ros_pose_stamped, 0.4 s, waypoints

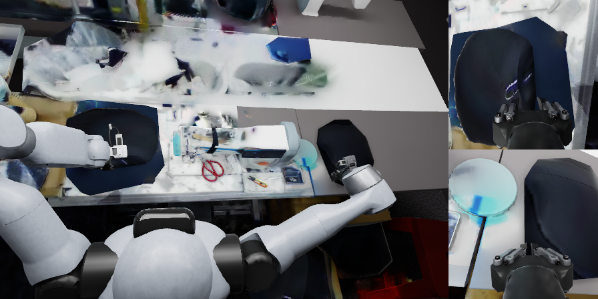R 364 -787 23, 38 -22 -90, 15 -94 29, 10. L 419 234 82, 27 3 -96, -96 -10 -27, 42. Camera 0 -11 1137, 40 -19 -90, -8 -98 18
right_pose: {position: {x: 0.3642, y: -0.7865, z: 0.0227}, orientation: {x: 0.969, y: 0.104, z: 0.180, w: 0.132}}
right_gripper: {position: 0.0102}
left_pose: {position: {x: 0.4185, y: 0.2339, z: 0.0818}, orientation: {x: -0.735, y: 0.664, z: -0.090, w: 0.103}}
left_gripper: {position: 0.0425}

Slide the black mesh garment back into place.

right_pose: {position: {x: 0.3644, y: -0.7878, z: 0.0228}, orientation: {x: 0.969, y: 0.101, z: 0.183, w: 0.134}}
right_gripper: {position: 0.0258}
left_pose: {position: {x: 0.4184, y: 0.2337, z: 0.0816}, orientation: {x: -0.736, y: 0.663, z: -0.090, w: 0.104}}
left_gripper: {position: 0.0428}
